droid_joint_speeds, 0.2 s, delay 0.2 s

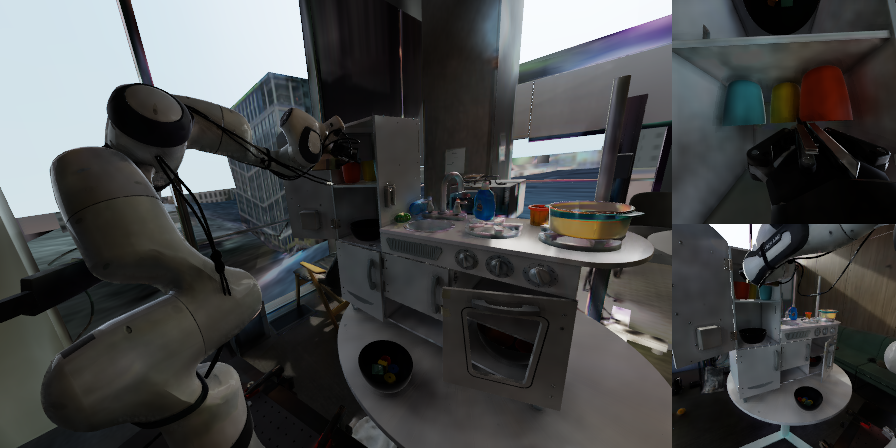R joints -83 -30 85 -108 15 168 19, 737 135 696, 89 -17 -42, 20 98 5, 3. Camera -75 -370 681, 75 61 -24, 60 -79 -11

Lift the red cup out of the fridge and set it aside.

[0.79, -0.14, -0.66, -0.43, 0.04, -0.01, -0.01, 1.00]
